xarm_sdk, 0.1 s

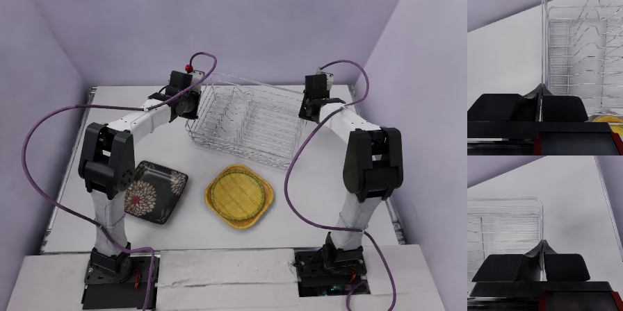R 500 -308 110, 69 -25 -68, -33 -94 1, 2. L 521 111 105, 68 -23 -70, -32 -95 0, 2. Camera -123 2 852, 52 -3 -85, -3 -100 2
right.set_servo_cartesian([500.0, -307.8, 110.1, 179.1, -47.0, -18.6])
right.set_gripper_position(19)
left.set_servo_cartesian([520.6, 110.8, 104.7, -179.6, -45.9, -19.0])
left.set_gripper_position(18)

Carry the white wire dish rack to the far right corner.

right.set_servo_cartesian([506.1, -309.1, 139.3, 179.2, -49.9, -18.3])
right.set_gripper_position(0)
left.set_servo_cartesian([526.4, 108.3, 133.1, -180.0, -49.2, -18.7])
left.set_gripper_position(0)
